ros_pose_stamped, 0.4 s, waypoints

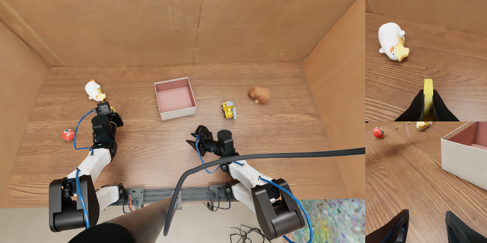R 244 -73 99, 47 79 -39, 82 -56 -13, 38. L 379 302 133, 89 19 -43, 23 -97 6, 8. Camera 5 -16 893, 38 -3 -92, -4 -100 1
right_pose: {position: {x: 0.2437, y: -0.0726, z: 0.0990}, orientation: {x: -0.754, y: -0.359, z: -0.459, w: 0.304}}
right_gripper: {position: 0.0385}
left_pose: {position: {x: 0.3791, y: 0.3020, z: 0.1325}, orientation: {x: -0.836, y: -0.117, z: -0.534, w: 0.036}}
left_gripper: {position: 0.0080}

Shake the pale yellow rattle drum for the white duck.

right_pose: {position: {x: 0.2437, y: -0.0724, z: 0.0993}, orientation: {x: -0.754, y: -0.359, z: -0.459, w: 0.304}}
right_gripper: {position: 0.0387}
left_pose: {position: {x: 0.3884, y: 0.3594, z: 0.1257}, orientation: {x: -0.811, y: -0.150, z: -0.557, w: 0.101}}
left_gripper: {position: 0.0000}
